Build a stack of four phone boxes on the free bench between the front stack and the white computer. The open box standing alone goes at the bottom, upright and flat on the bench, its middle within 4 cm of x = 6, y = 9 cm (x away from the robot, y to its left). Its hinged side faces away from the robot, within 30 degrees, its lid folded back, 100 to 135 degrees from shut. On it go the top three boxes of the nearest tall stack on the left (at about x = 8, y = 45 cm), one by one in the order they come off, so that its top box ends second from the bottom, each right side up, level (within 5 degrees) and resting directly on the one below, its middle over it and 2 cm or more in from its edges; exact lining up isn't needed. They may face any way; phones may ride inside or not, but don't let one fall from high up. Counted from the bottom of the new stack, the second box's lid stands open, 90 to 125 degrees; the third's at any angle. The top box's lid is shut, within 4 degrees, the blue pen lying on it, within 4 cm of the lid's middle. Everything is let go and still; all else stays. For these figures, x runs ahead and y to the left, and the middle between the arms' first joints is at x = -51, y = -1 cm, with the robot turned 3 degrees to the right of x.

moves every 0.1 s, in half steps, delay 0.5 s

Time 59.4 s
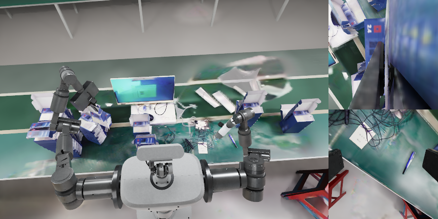C558 R598813398499598521573486567094e631797350 L392760412523597489459499409002e351739374

L739706525471454508499e676594511
L706676499479464511499e653576496
L633612488490478507499e601546490
L553544491496492504499e540520495
L510508499
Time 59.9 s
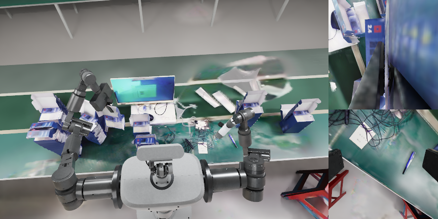C558 R598813398499598521573486567094e631797350 L418781421527594482481487403002e366748378

hold
hold
hold
hold
L500512500502500500499
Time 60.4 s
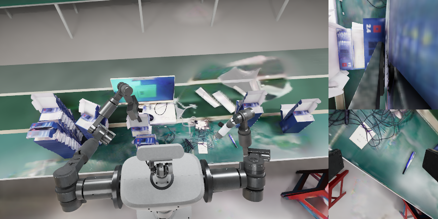C558 R598813398499598521573486567094e631797350 L454812421527593476505474404002e394763378

L500524502
L500530502502500500499
L500524502
L501514512506500500499
L500510524512500501499
L498508528512500501499
L499506522508500501499
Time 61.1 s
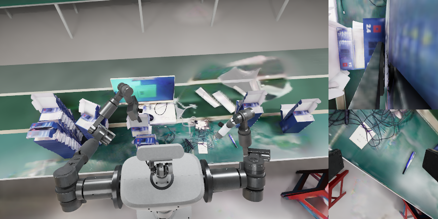C558 R598813398499598521573486567094e631797350 L454816422526594477505475403002e394764378

L499504522510500501499
L498506526512500501499e484500499
L498508528514500501499e484500499
L497508522512500501499
L499512522510500501499
